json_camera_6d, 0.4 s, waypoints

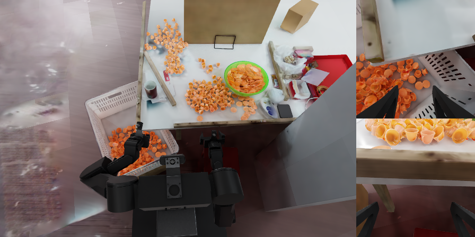R 200 89 1229, -5 -65 76, 100 -8 0, 99. L -188 103 1139, 20 -18 96, 98 12 -18, 46. Camera 1371, -2 -48 -88
{"right": {"position": [0.200, 0.089, 1.229], "rotation": [-0.060, -0.753, -0.656, 0.997, -0.075, -0.004], "gripper": 0.099}, "left": {"position": [-0.188, 0.103, 1.139], "rotation": [0.082, -0.976, -0.204, 0.976, 0.121, -0.184], "gripper": 0.046}}

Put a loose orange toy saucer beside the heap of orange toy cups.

{"right": {"position": [0.200, 0.089, 1.229], "rotation": [-0.060, -0.753, -0.656, 0.997, -0.075, -0.004], "gripper": 0.099}, "left": {"position": [-0.069, 0.060, 1.141], "rotation": [0.272, -0.954, 0.126, 0.956, 0.253, -0.151], "gripper": 0.047}}
